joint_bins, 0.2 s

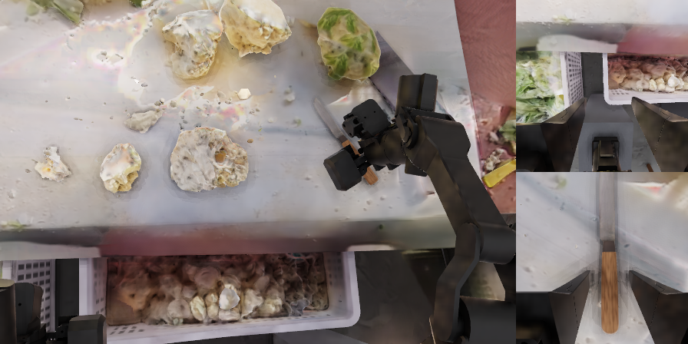R joints -9 119 82 -43 -9 -38, 423 -274 15, 21 12 -97, 50 -87 0, 46. L joints 1 48 42 -70 0 0, 152 234 113, 26 0 -97, 1 -100 0, 56. Camera 204 31 779, 23 -15 -96, -5 -99 14

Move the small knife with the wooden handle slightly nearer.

128 128 128 128 128 128 97 128 128 128 128 128 128 166
